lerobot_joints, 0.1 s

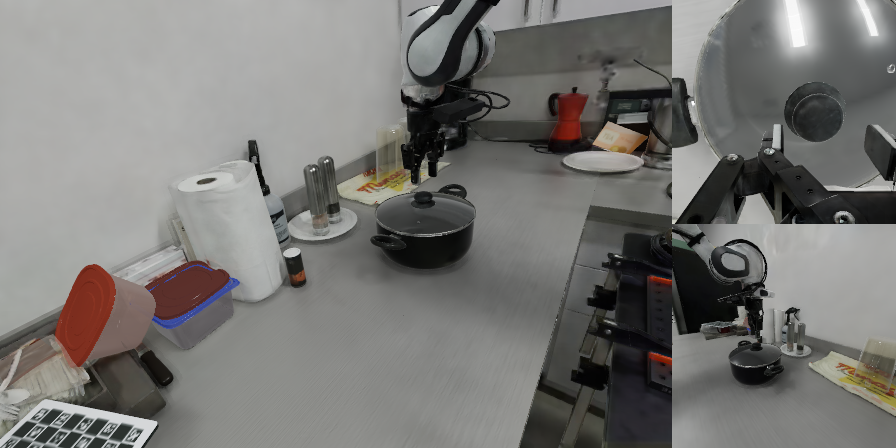R joints -5 20 -4 -117 1 138 1, 586 -98 197, -1 0 -100, 19 98 0, 62. Camera 255 597 481, 60 -66 -45, -77 -62 -13
{"j1.pos": -5.4, "j2.pos": 20.5, "j3.pos": -4.4, "j4.pos": -116.9, "j5.pos": 0.5, "j6.pos": 137.6, "j7.pos": 1.5, "grip.pos": 71}

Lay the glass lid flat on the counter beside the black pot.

{"j1.pos": -5.9, "j2.pos": 23.5, "j3.pos": -4.0, "j4.pos": -117.4, "j5.pos": 1.4, "j6.pos": 142.0, "j7.pos": 0.7, "grip.pos": 82}
